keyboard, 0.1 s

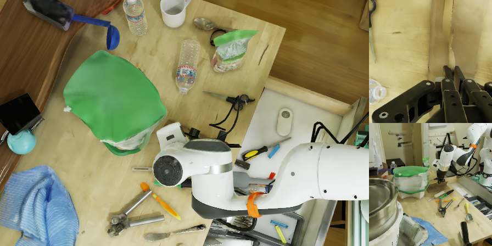R 6 1231 254, 16 92 36, -36 39 -85, 9. Camera 1310, -1 97 25, 100 1 0

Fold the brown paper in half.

> a1 f5 s2 x9
